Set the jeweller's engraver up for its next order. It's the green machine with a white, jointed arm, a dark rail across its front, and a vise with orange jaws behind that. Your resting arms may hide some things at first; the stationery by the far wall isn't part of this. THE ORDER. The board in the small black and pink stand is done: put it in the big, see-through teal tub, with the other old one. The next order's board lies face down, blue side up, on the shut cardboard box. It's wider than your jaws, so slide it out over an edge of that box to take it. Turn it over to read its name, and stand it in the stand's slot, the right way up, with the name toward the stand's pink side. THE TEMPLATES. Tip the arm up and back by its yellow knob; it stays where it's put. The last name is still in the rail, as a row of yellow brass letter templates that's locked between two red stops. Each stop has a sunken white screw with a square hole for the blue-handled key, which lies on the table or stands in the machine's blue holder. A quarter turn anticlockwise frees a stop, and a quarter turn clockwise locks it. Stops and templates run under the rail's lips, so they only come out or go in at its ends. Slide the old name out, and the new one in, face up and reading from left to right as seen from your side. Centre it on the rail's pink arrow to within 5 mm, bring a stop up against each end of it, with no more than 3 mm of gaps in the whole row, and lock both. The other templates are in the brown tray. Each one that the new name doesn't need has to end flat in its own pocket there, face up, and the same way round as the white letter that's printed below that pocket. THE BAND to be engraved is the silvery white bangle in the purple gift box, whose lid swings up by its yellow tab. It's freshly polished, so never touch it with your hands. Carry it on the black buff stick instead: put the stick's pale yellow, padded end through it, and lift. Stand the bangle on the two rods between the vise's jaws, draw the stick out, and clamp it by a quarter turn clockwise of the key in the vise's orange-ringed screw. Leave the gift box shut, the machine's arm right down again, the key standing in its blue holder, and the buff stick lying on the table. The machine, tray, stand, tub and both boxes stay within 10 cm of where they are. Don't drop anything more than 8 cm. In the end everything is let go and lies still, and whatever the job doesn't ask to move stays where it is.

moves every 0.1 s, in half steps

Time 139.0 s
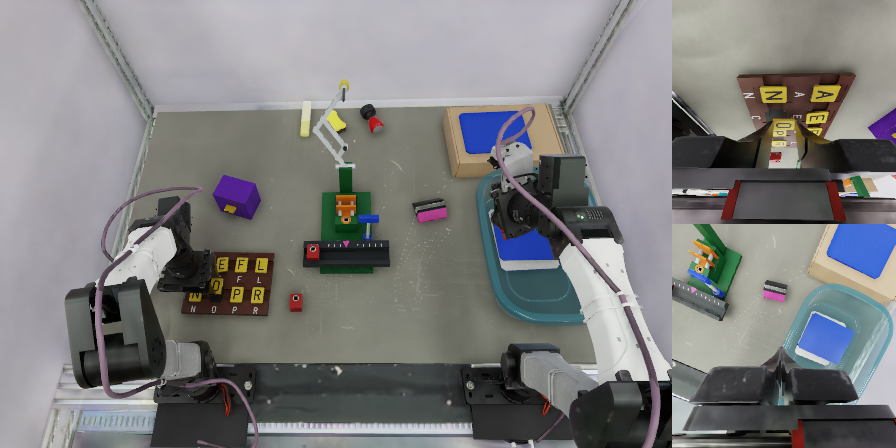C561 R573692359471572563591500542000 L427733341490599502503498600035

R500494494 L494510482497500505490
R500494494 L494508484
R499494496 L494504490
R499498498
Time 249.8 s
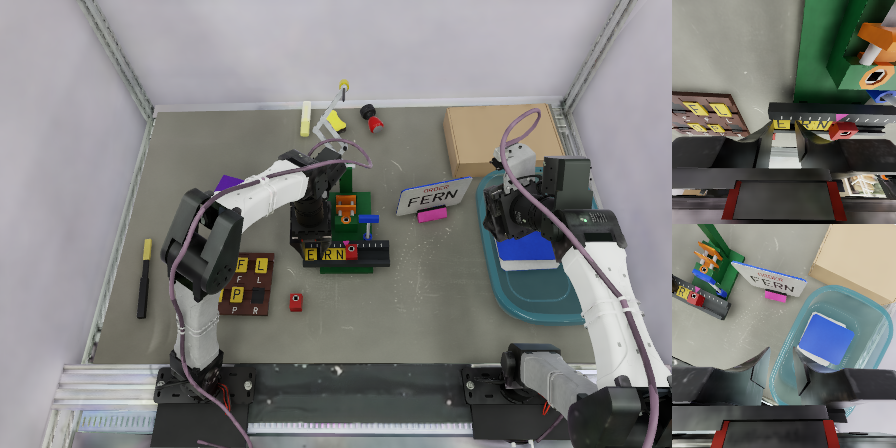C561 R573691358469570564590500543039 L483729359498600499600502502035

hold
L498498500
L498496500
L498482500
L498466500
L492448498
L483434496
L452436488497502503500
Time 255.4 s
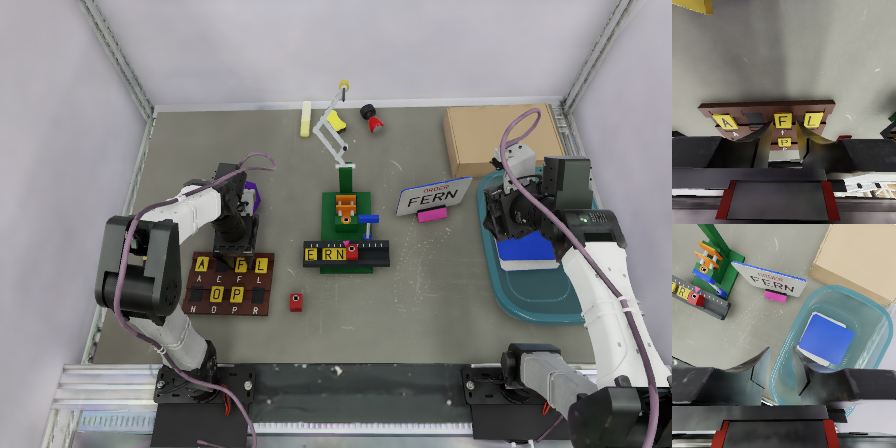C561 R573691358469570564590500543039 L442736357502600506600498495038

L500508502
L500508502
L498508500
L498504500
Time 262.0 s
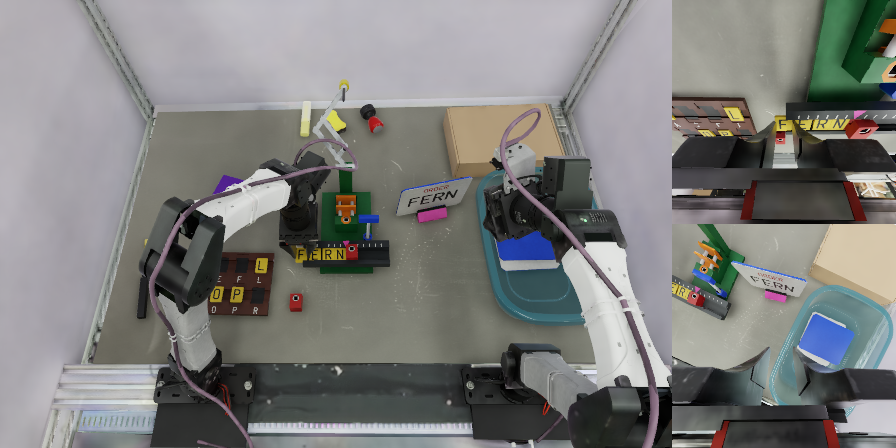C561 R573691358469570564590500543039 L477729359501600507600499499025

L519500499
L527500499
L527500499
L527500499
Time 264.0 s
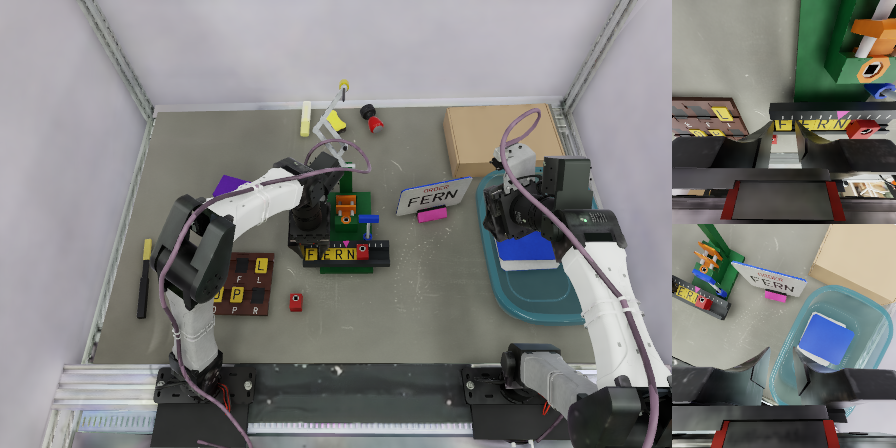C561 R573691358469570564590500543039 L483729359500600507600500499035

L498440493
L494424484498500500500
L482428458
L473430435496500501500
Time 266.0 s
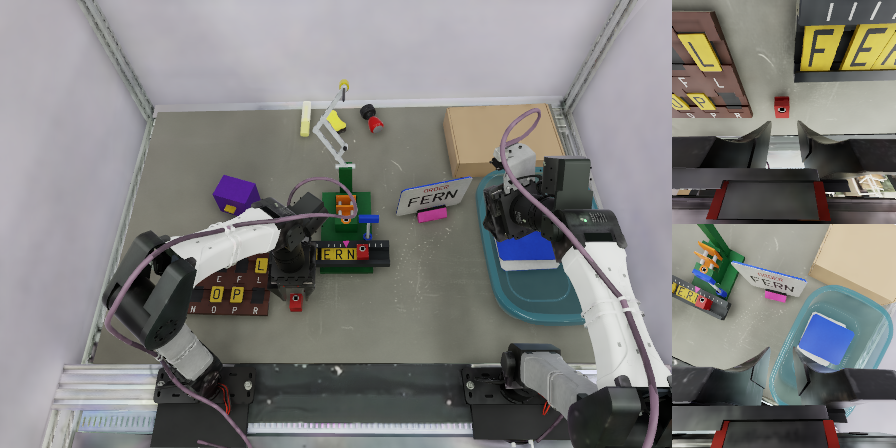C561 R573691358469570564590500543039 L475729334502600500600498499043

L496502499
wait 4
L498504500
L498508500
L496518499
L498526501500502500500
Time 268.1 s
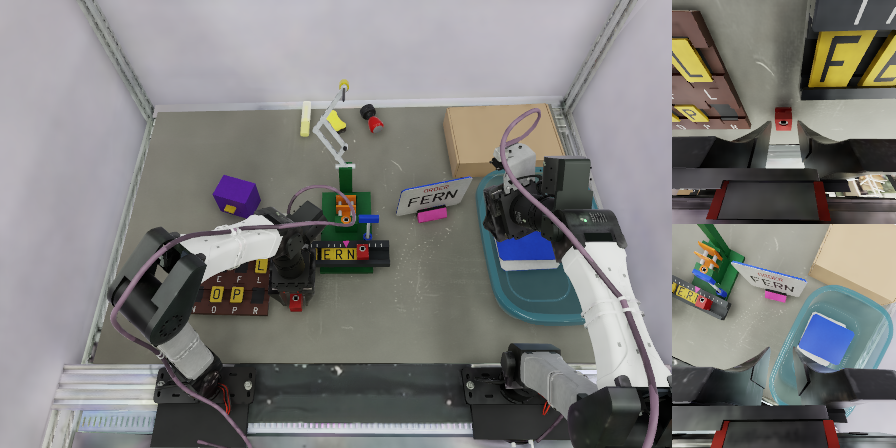C561 R573691358469570564590500543039 L474736334502600500600498499043

L498506500
hold
hold
hold
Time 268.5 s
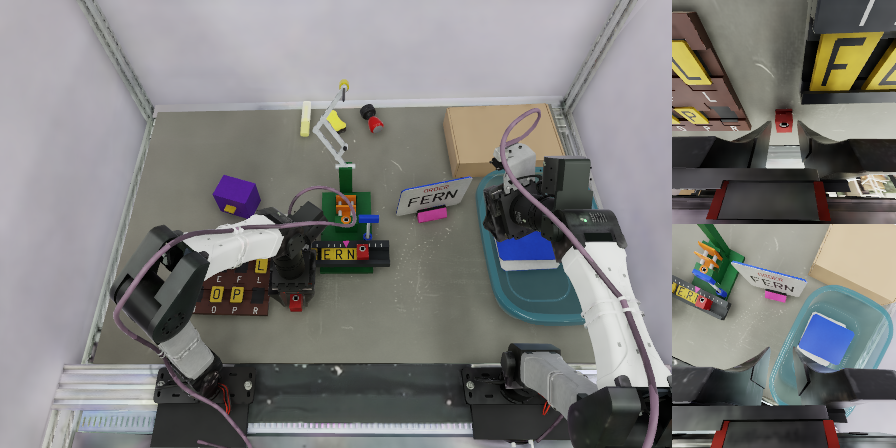C561 R573691358469570564590500543039 L474737334501600499600499498043

L500498500500500500471
L500498500502500500471
L500498500500500500478
L500498500500500500490
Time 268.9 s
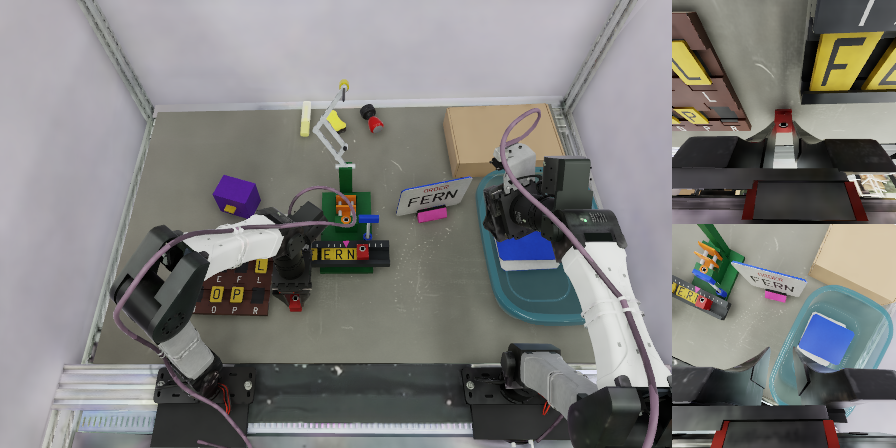C561 R573691358469570564590500543039 L474737334501600499600499498025

L500498500500500500490
L500498500500500500490
L500496500
L500492500
L499472504
L499450506
L496414516
L499382529
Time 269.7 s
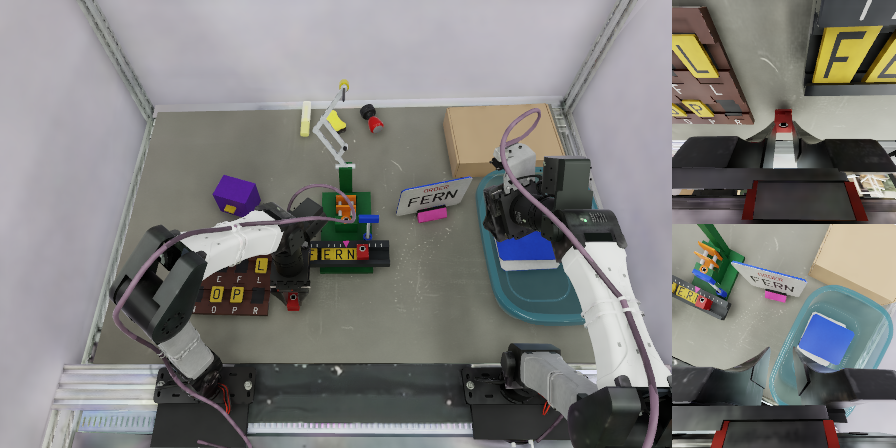C561 R573691358469570564590500543039 L473732335500600497600500499025

L495366544505500497490
L486368546
L477394552
L469420556
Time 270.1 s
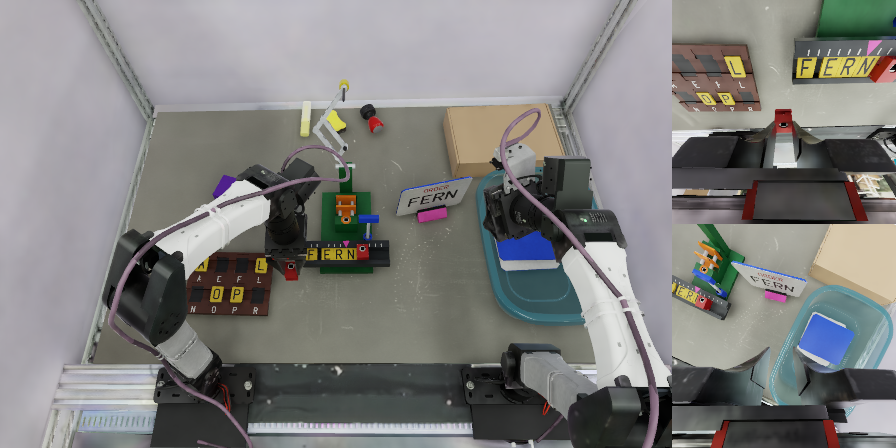C561 R573691358469570564590500543039 L473714345503600503600497500025

L469462558495502505490
L472498561492504506490
L480534548493506504490
L489552545498506501490
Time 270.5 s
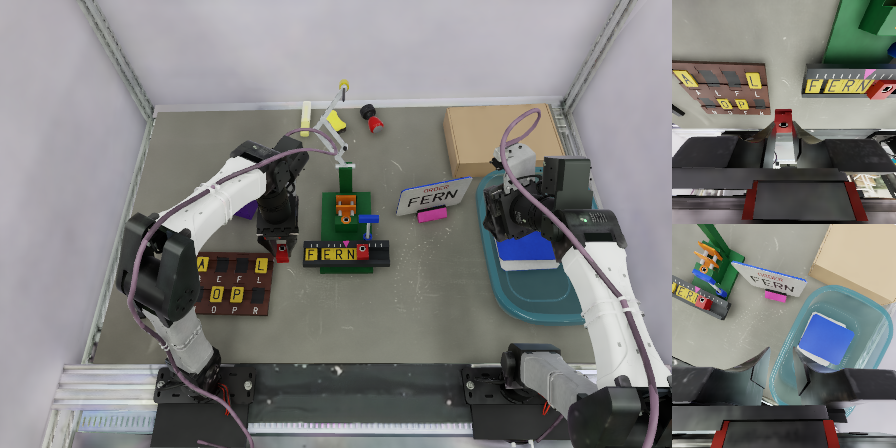C561 R573691358469570564590500543039 L468714353500600498600500501025

L497562538
L503568538505504497490
L512560528
L521548524
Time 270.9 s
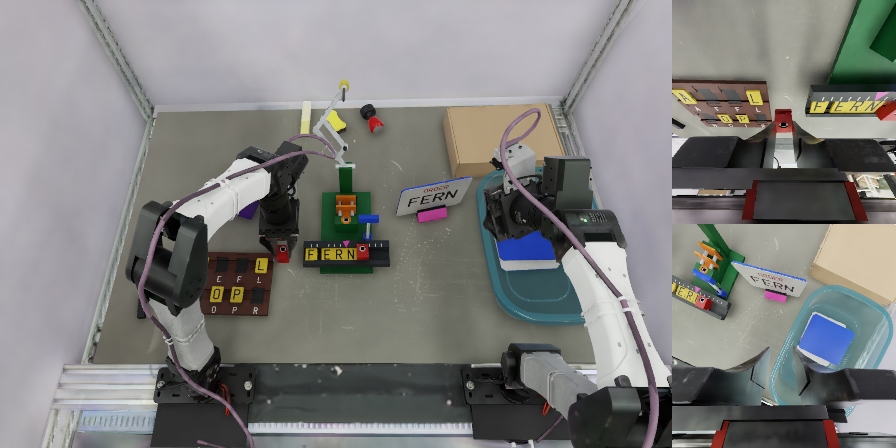C561 R573691358469570564590500543039 L468723357500600498600500500025

L529528518
L532516512
L530510505
L528506503
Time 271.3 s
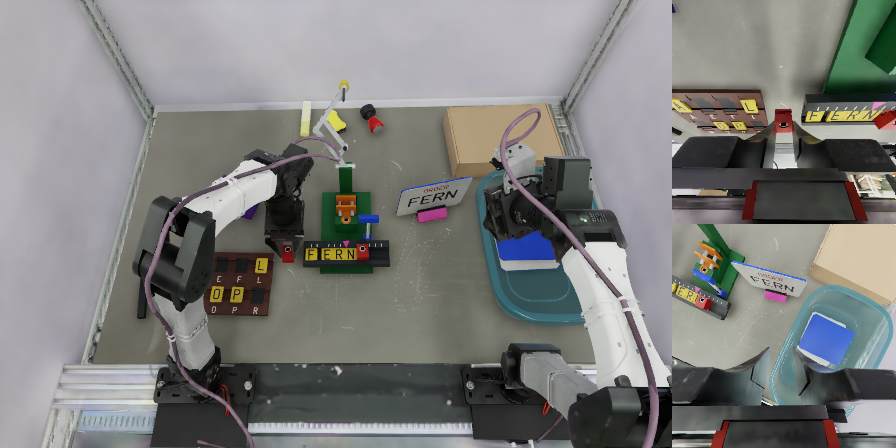C561 R573691358469570564590500543039 L470726358500600498600499498025

L521502505
L516500508
L515498508
L513498507
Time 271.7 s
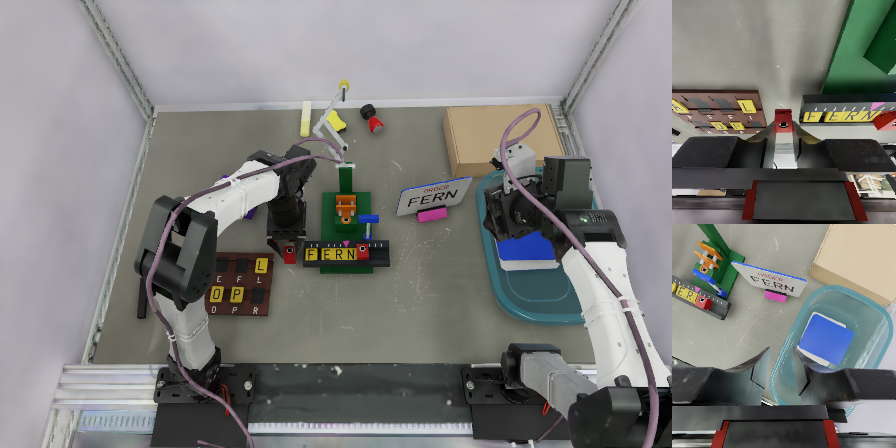C561 R573691358469570564590500543039 L471727358500600498600500499025

L513498507
L510496509
L508496508
L504496507
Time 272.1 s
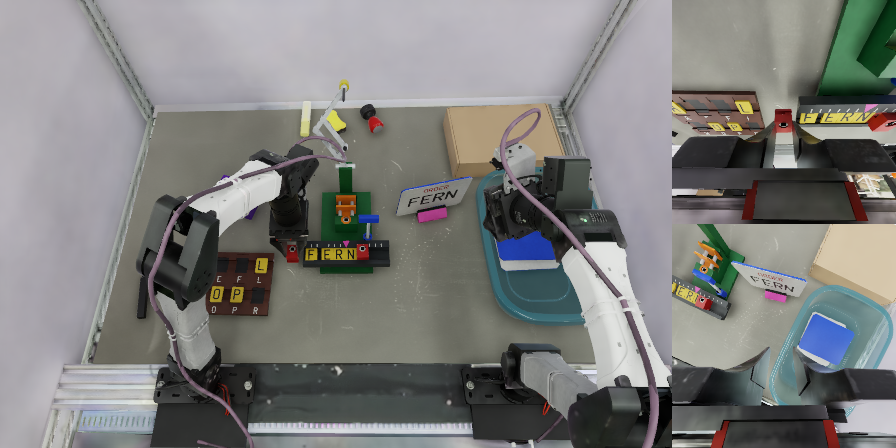C561 R573691358469570564590500543039 L472727359501600499600499499025

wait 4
L500500498
hold
L505500497
L507500498
L509500496
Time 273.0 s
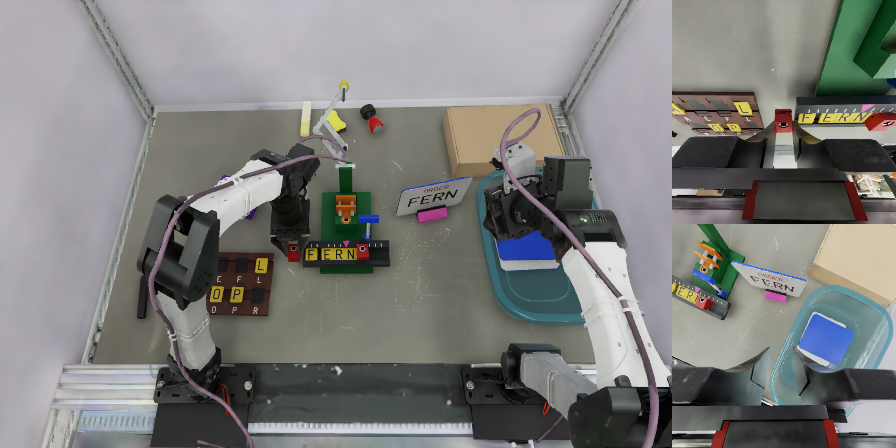C561 R573691358469570564590500543039 L473726359501600500600499499025

L511500499
L509500498
L509500498
L509500498
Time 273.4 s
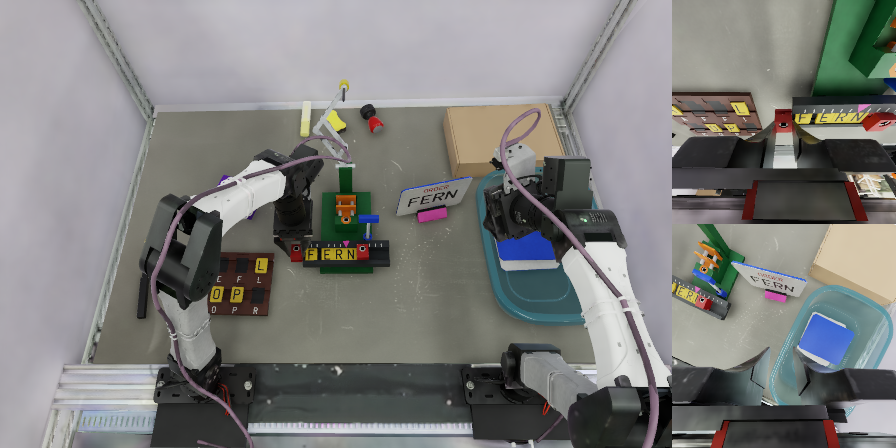C561 R573691358469570564590500543039 L475727359501600500600499499025

L509498498
L511498499
L513498499
L513498499
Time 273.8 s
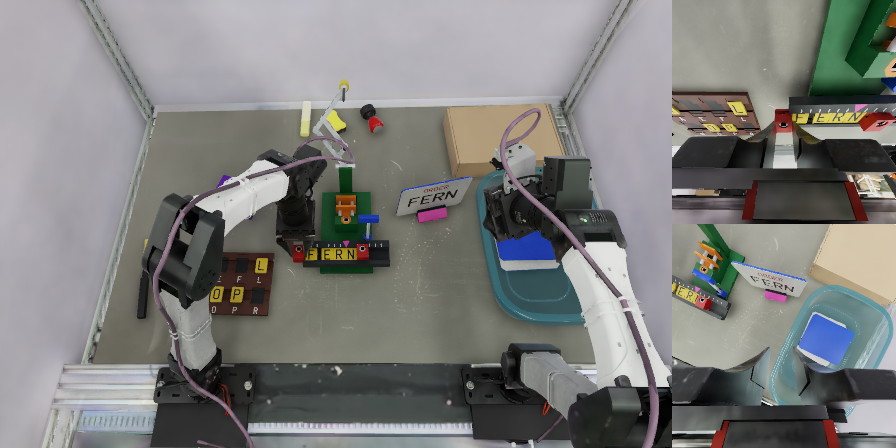C561 R573691358469570564590500543039 L476727359501600499600499499025

L510498501
L504498501
hold
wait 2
L504498501
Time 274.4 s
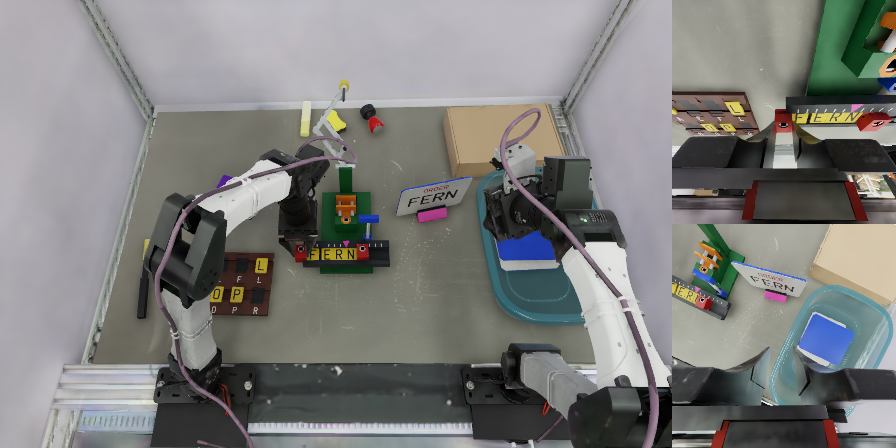C561 R573691358469570564590500543039 L477727359501600499600499499025

L506498500500500498490
L512498501501500496490
L518500501502500492490
L520500501500500492490
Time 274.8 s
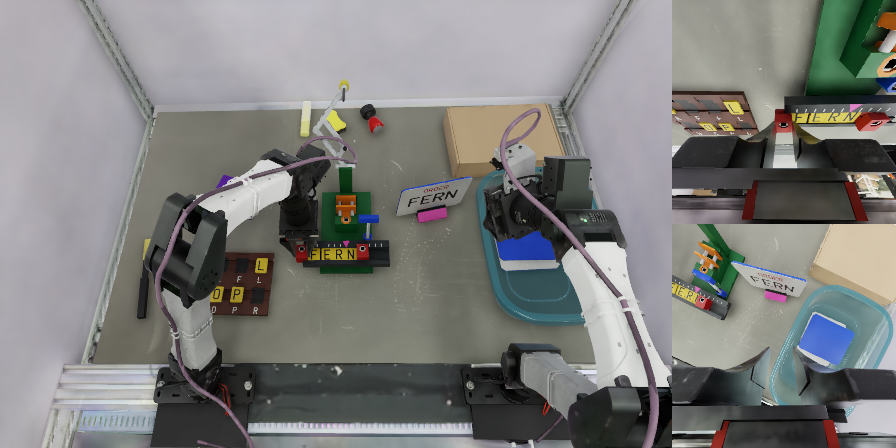C561 R573691358469570564590500543039 L478727359502600499600498499025

L522500502500500492490
L516498500500500492490
L512498501501500494490
L510498501
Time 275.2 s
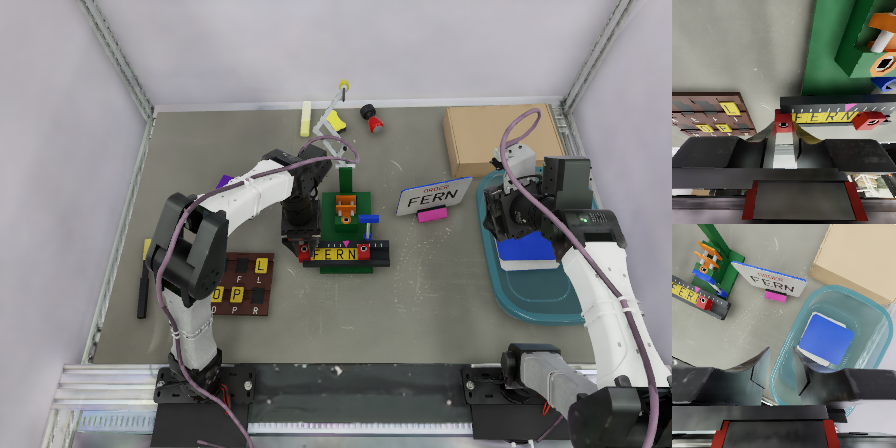C561 R573691358469570564590500543039 L479727359503600499600497499025

L510498501
L510498501501502494514
L510498501501502496507
L506498500501500496505
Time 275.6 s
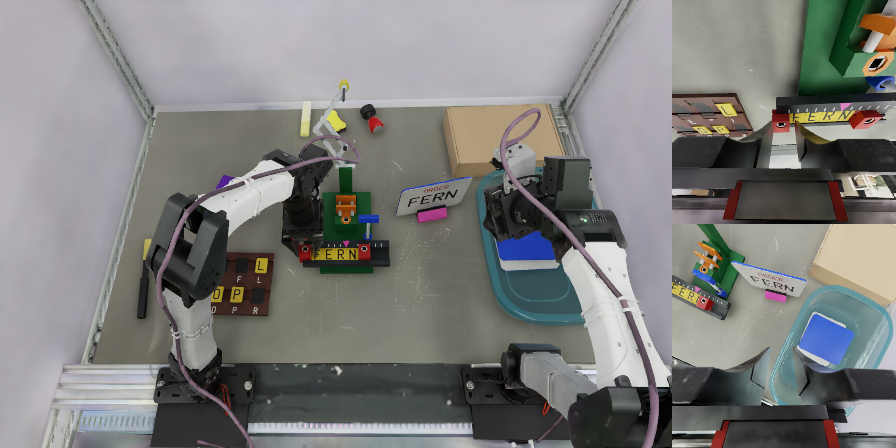C561 R573691358469570564590500543039 L480727359505600499600495499033

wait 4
L500500500
L502500500
L510500501500500498500
L516500502501500496500
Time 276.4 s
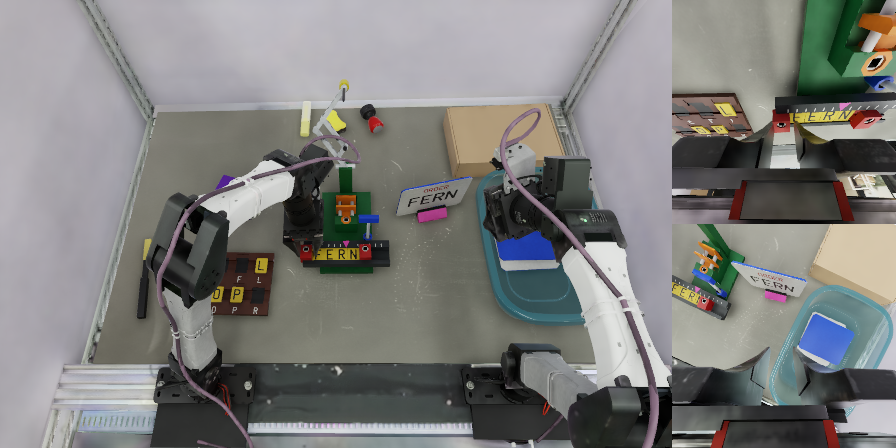C561 R573691358469570564590500543039 L481727359505600499600495500031

L522500502
L524500502
L524498502
L522500502499502496500
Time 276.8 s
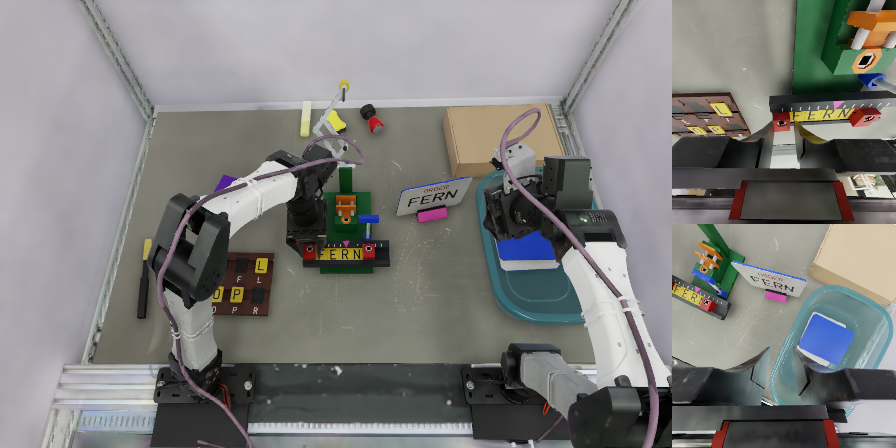C561 R573691358469570564590500543039 L483726358506600500600494499031

L520502503
L518506502
L518506502
L518506502
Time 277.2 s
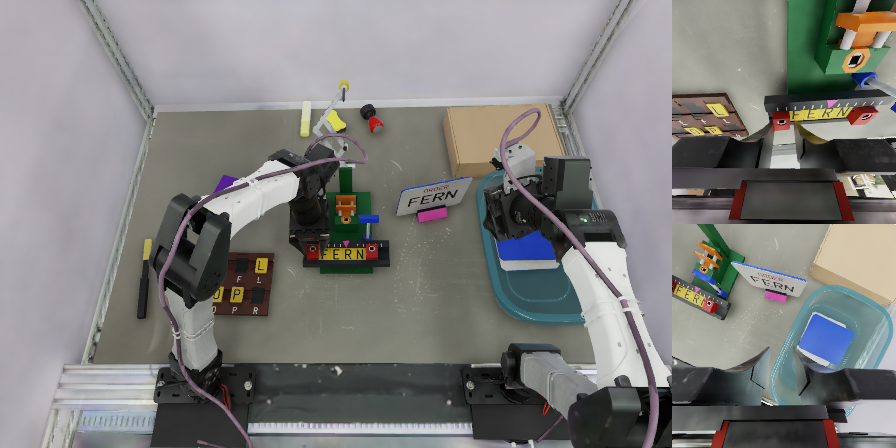C561 R573691358469570564590500543039 L485725359508600500600492499031

L514508501
L512508501
L508508500
L508508500
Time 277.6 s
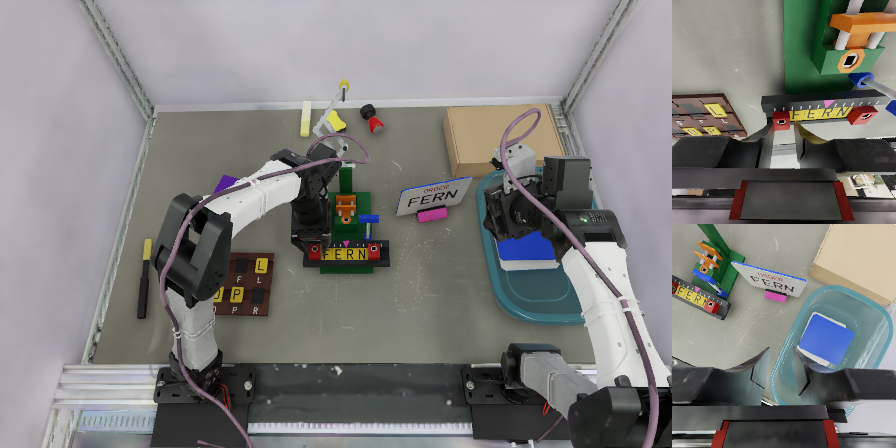C561 R573691358469570564590500543039 L485725359508600500600492499031

L508508502
L506508501
L506508500
L502504499
hold
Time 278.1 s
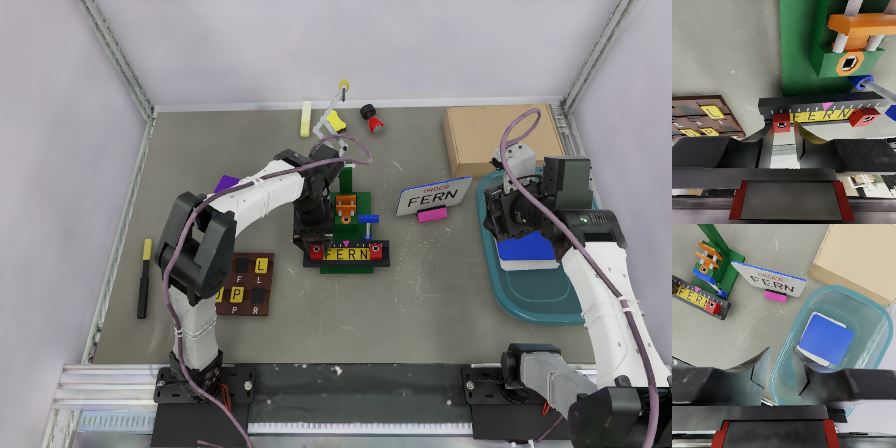C561 R573691358469570564590500543039 L486726359508600499600492499031

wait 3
L498500501
L496500501
L493496502500500500509
L489492501500500500509
L489478501500500500507
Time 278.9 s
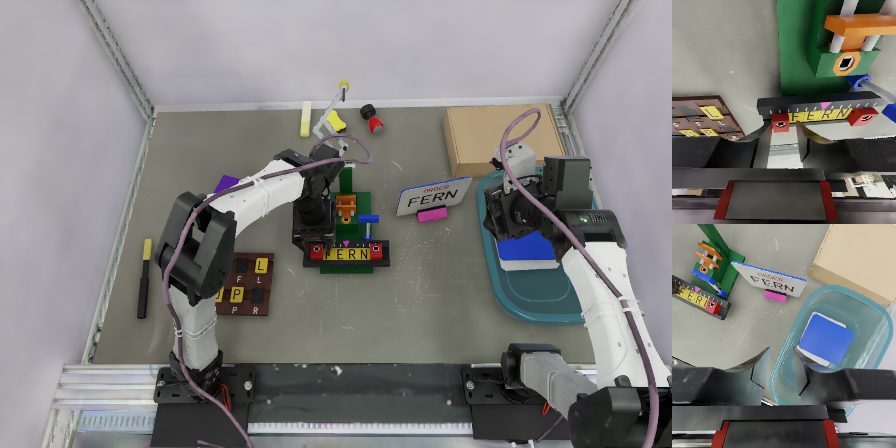C561 R573691358469570564590500543039 L487726359509600499600491499039

L487464501
L484448500504500499500
L476440498505500497500
L456444503518498484495
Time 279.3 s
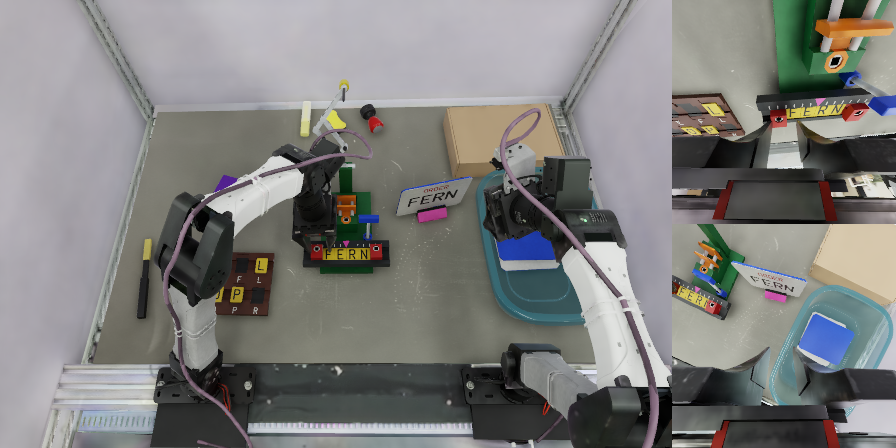C561 R573691358469570564590500543039 L487723360509600500600491499039

L439442512534500471495
L413450526553500462491
L401464539565502456494
L395488556574508461491
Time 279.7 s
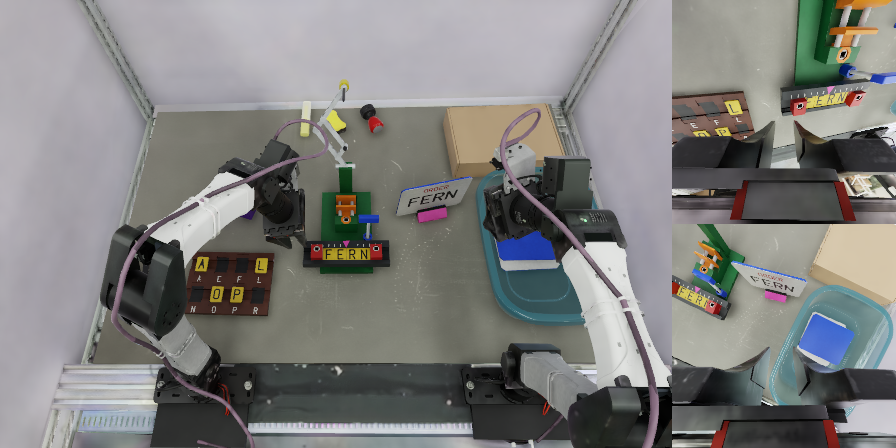C561 R573691358469570564590500543039 L474717360526595520596474500030

L390506569581510467494
L386518576586514478491
L385520580592516486494
L396514579594518495492
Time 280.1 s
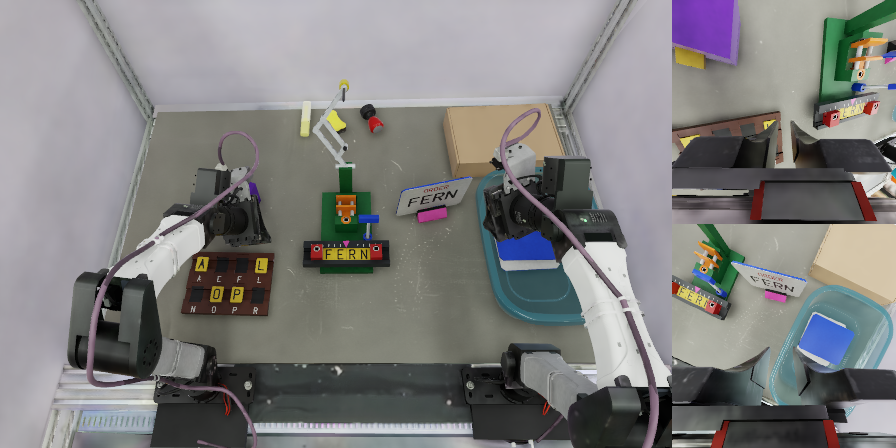C561 R573691358469570564590500543039 L454723367536580548593463492020

L404508577595518501500
L420502571593518509494
L430498565589516514500
L443496556582514519495
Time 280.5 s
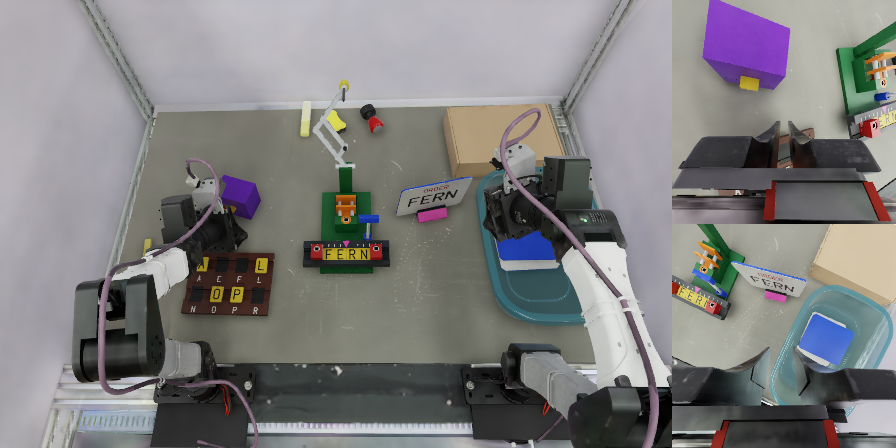C561 R573691358469570564590500543039 L441729374537560571593469478014

L448500549575510521500
L455498540568508523500
L458494535566506525500
L461486531562504524500
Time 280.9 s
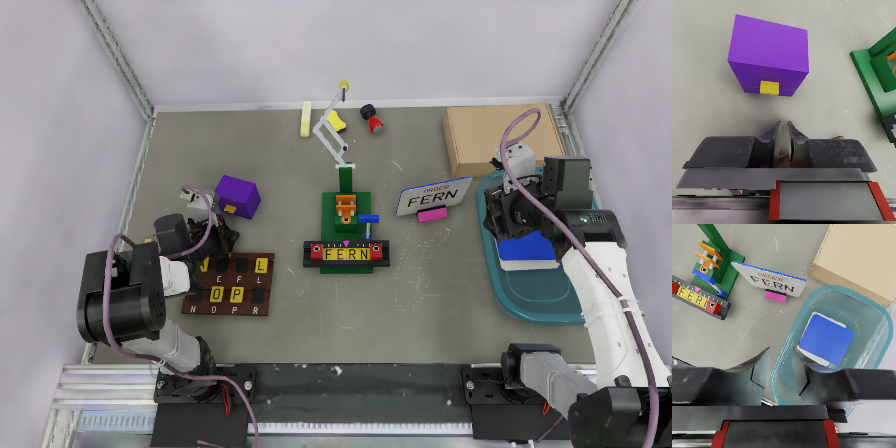C561 R573691358469570564590500543039 L435735378535545582594481470011

L465480526558502523500
L470474521550500521500
L475478510541500519500
L481478503530498514500
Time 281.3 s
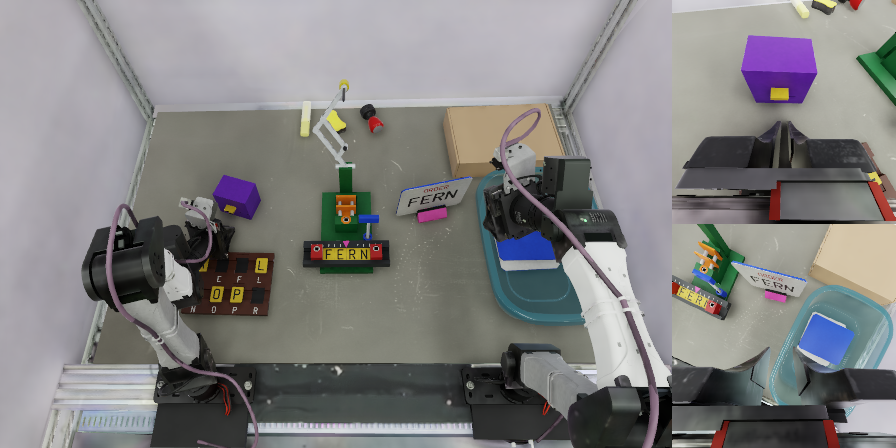C561 R573691358469570564590500543039 L432736381534531589594493467011

L484478498522498512500
L489480495516498508500
L489482493513498507500
L490490489509498506500
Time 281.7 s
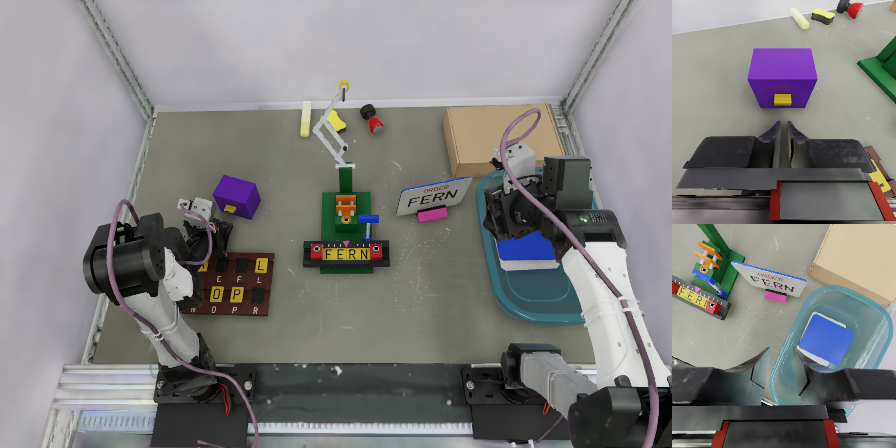C561 R573691358469570564590500543039 L432734383533527590594497466011

L491496487505498505500
L492496490505500505500
L495496495
L498496500
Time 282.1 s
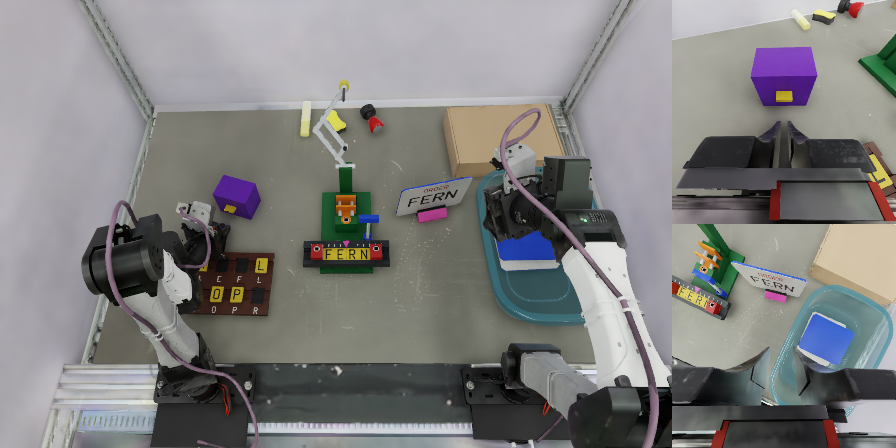C561 R573691358469570564590500543039 L431733381532525591594500467011

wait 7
L502502500
L503502503
L505502512
L507502520
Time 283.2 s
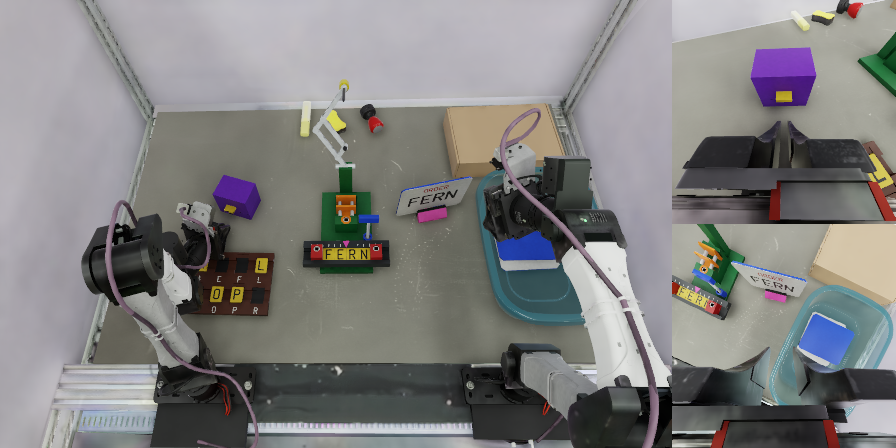C561 R573691358469570564590500543039 L431733381533525591594501466011

L507500531
L511496540
L508494541
L507498539
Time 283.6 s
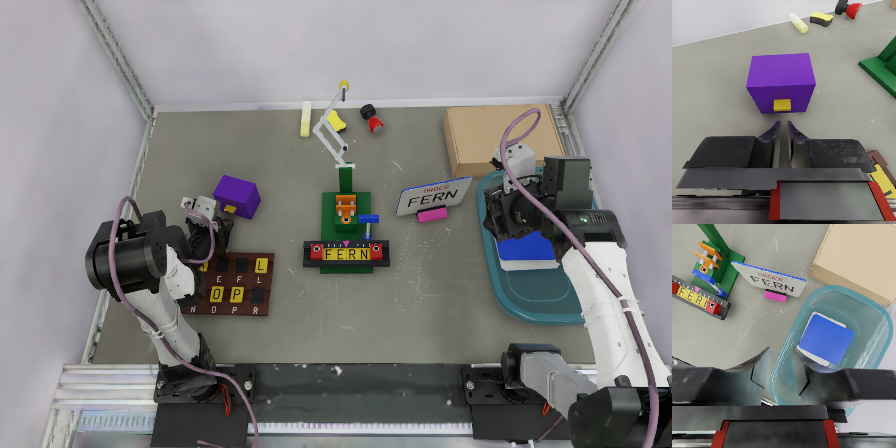C561 R573691358469570564590500543039 L432733385534525591594502465011

L503500530499494498500
L500500525499494498500
L499498518499494498500
L498496516499494498500
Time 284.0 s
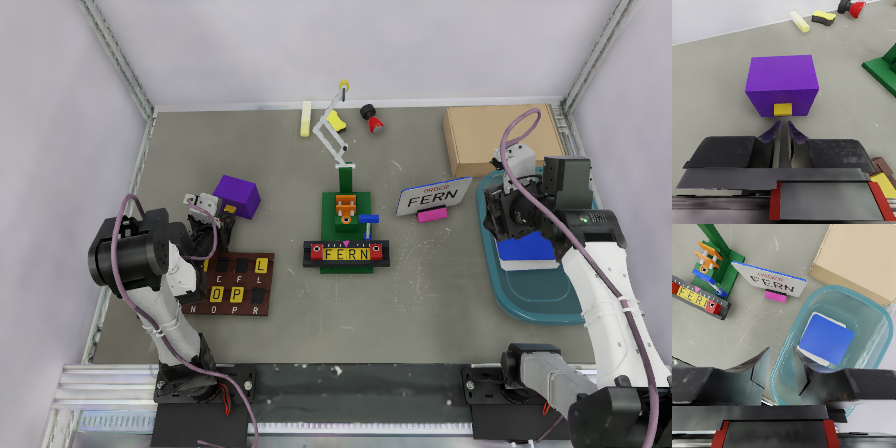C561 R573691358469570564590500543039 L433734387533525591594501466011

L499492514
L499490514
L500482516499496498500
L501472519498498500500
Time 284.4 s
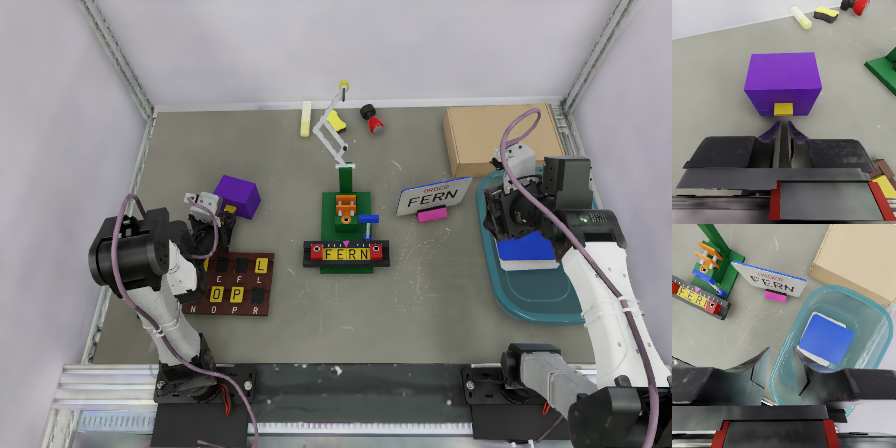C561 R573691358469570564590500543039 L433735387532528590594500467011

L501460519493498502500
L501448521490498506500
L501446521483498508500
L502456517475498510500
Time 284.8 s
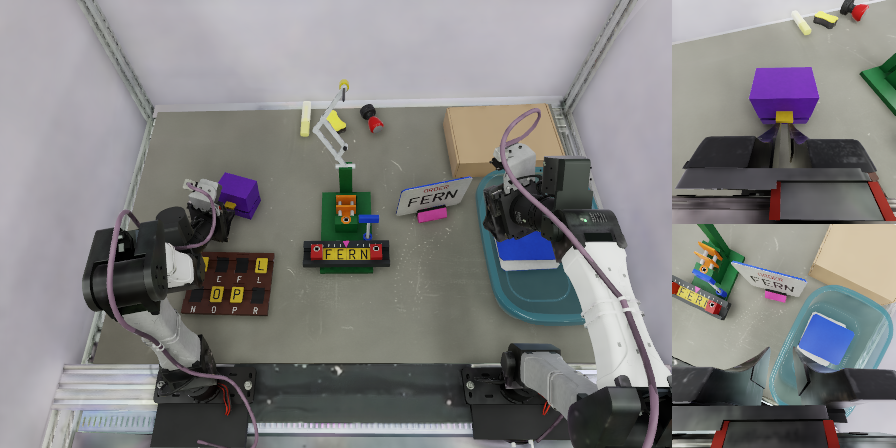C561 R573691358469570564590500543039 L433728390532532589594499467011

L500466515470498513500
L501472513466498514500
L502476509466498514500
L502478507464498514500
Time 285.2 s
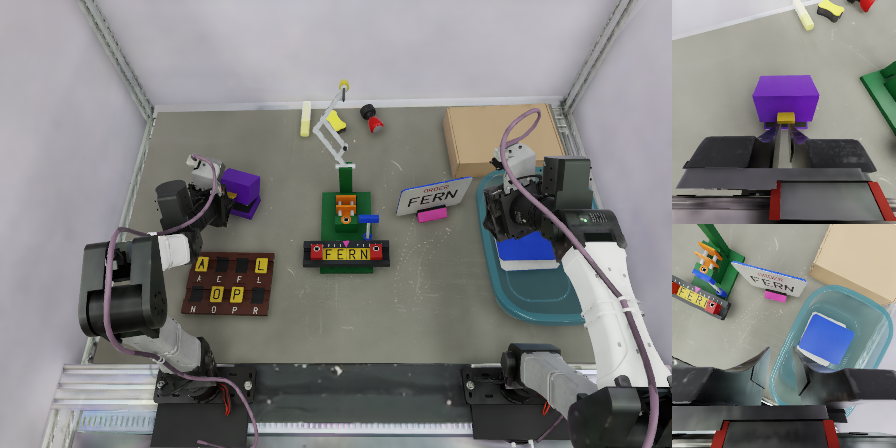C561 R573691358469570564590500543039 L434724393530546583594498467011

L502476507466498514500
L504472509466498514500
L505470512467498516500
L505470514467498516500
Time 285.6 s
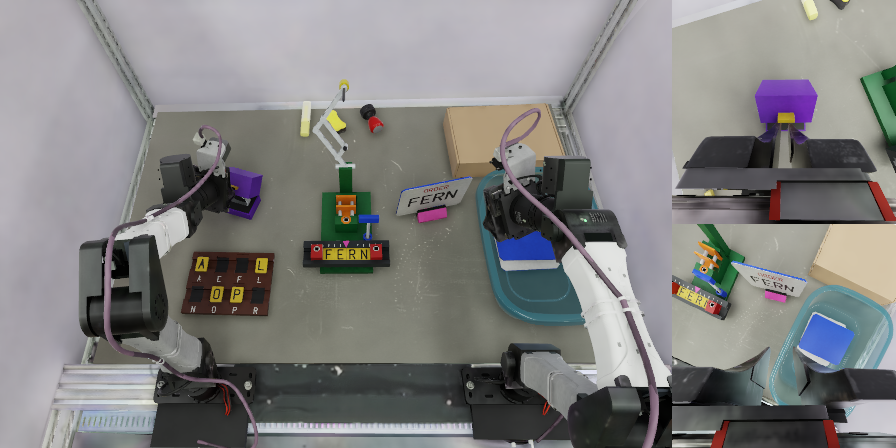C561 R573691358469570564590500543039 L435719397527559576594499467011

L505482514467500514500
L503498511468498513500
L505506512472498512500
L507504512477500509500
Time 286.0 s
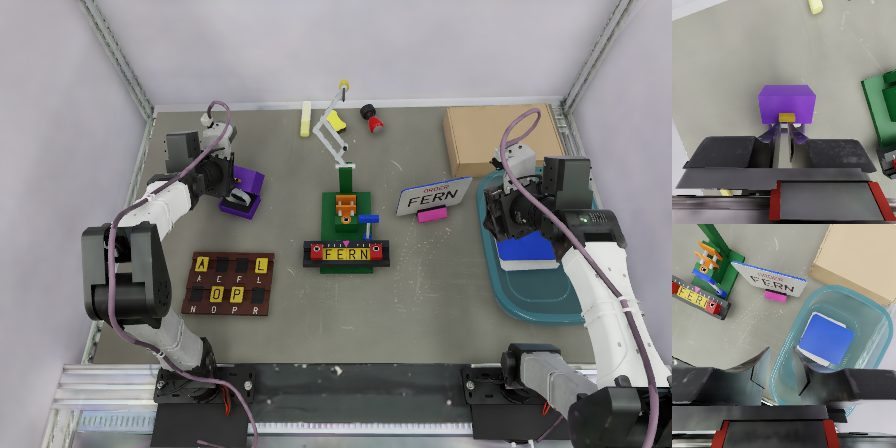C561 R573691358469570564590500543039 L436717401524570568595499468011

L510496519483500508500
L508492525488500507500
L509492529490500506500
L511494530490500506500
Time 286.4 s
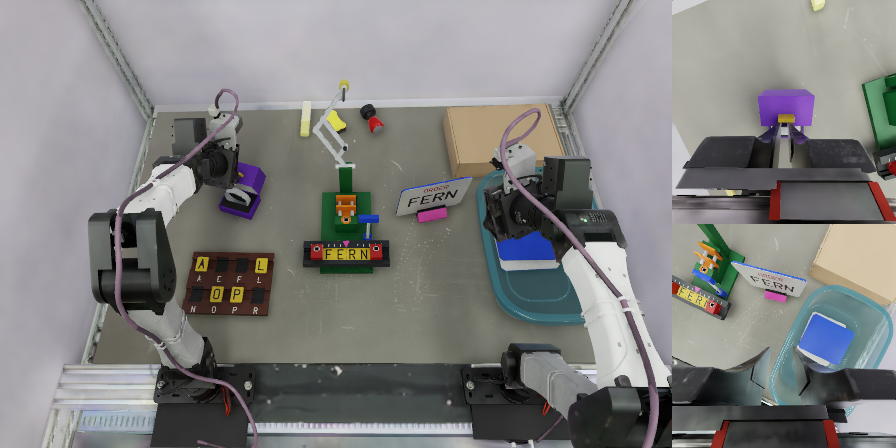C561 R573691358469570564590500543039 L438716405523574563595499467011

L511498530490500506500
L511500530490500506500
L510504525490498506500
L511506523490498506500
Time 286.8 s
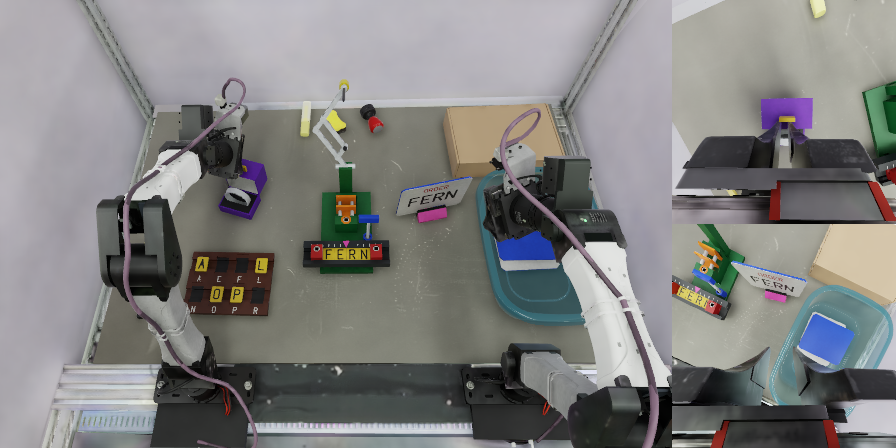C561 R573691358469570564590500543039 L440716410522576561594499467011

L507506514491498504500
L504506509491498504500
L502504500493498502500
L500502498493498502500
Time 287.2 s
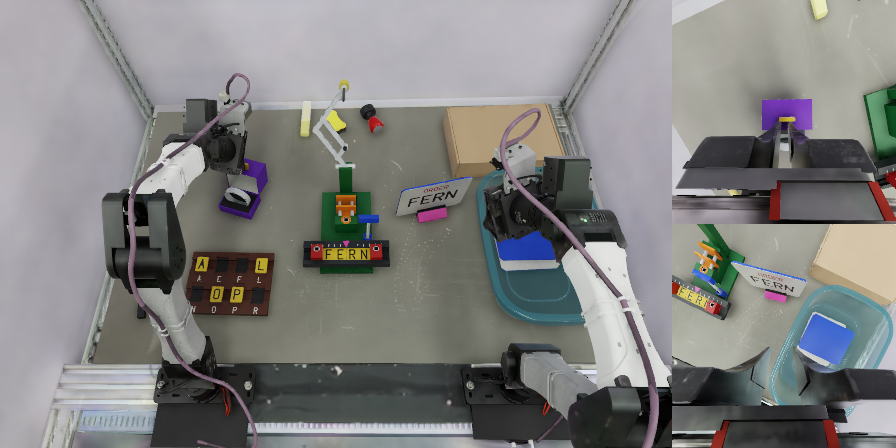C561 R573691358469570564590500543039 L440717412521578559594500466011

L500502494
L500500492498498501500
L497498481500498500500
L491494469504498499500
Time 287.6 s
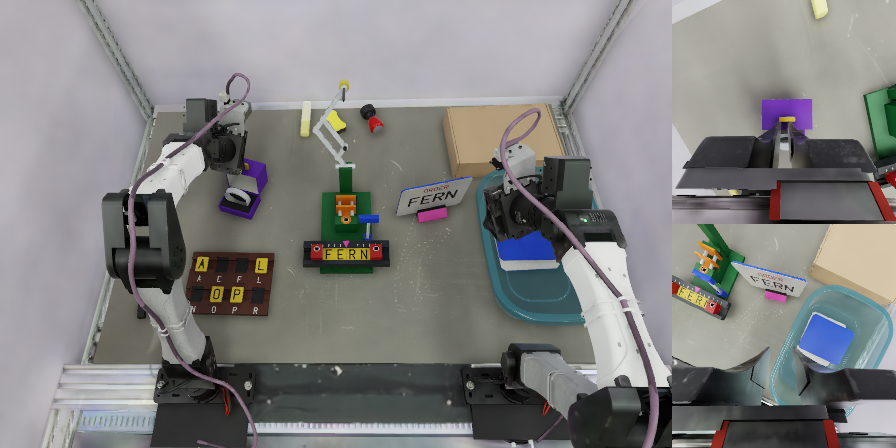C561 R573691358469570564590500543039 L440717412521578559594500467011

L484486442507498498500
L475476417507498498500
L470470400507500496500
L466458405512500495500
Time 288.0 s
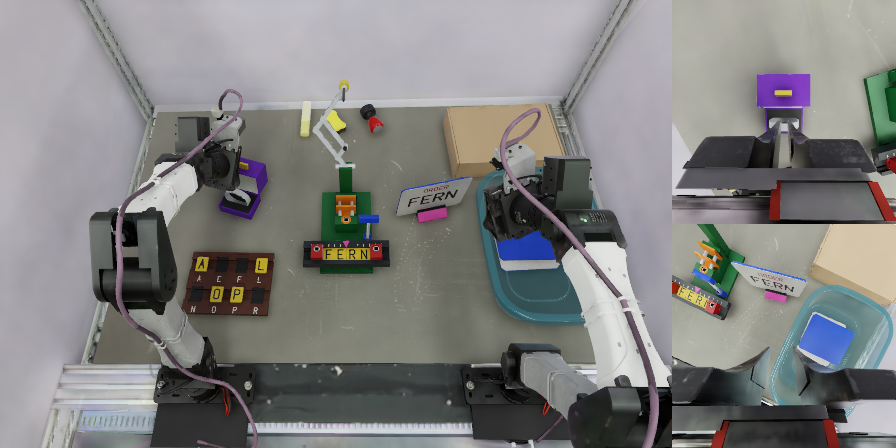C561 R573691358469570564590500543039 L437717400521577560595499468011

L473448427517502496500
L482446448519504497500
L493460471515506498500
L498478483511506499500
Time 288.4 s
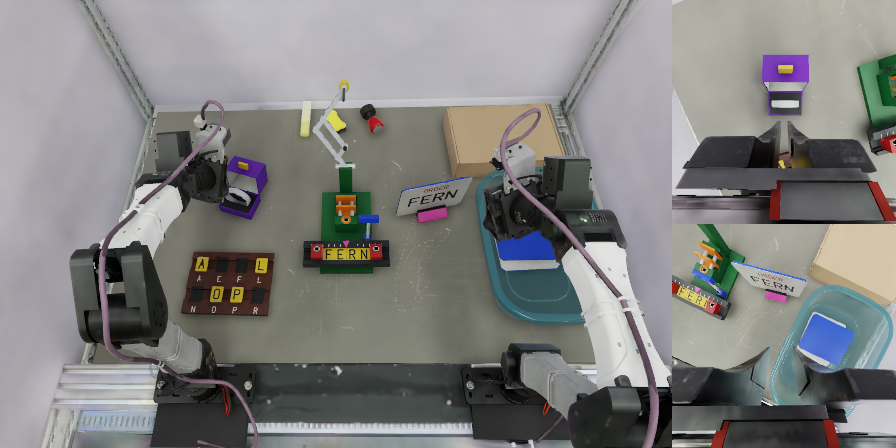C561 R573691358469570564590500543039 L434711392522573565595499469011

L501488490506504500500
L502492492504504499500
L500488494506502500500
L499486496506502500500
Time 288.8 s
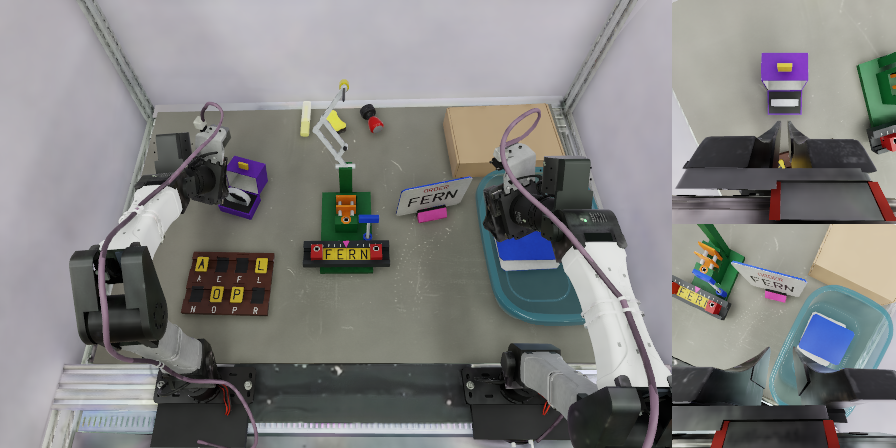C561 R573691358469570564590500543039 L434712391523573564595499468011

L499486496506502500500
L500484498506502500500
L500486500
L500494500
